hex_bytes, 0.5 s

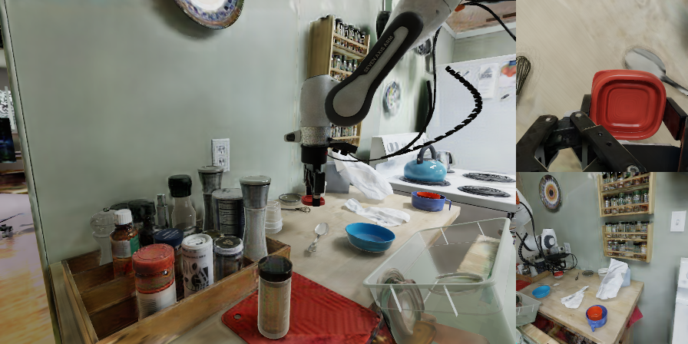R 165 222 714, 3 100 1, 4 1 -100, 69. Camera 307, 0 19 98, 100 -1 0

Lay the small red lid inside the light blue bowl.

A2CA367A27F47EC800ACB
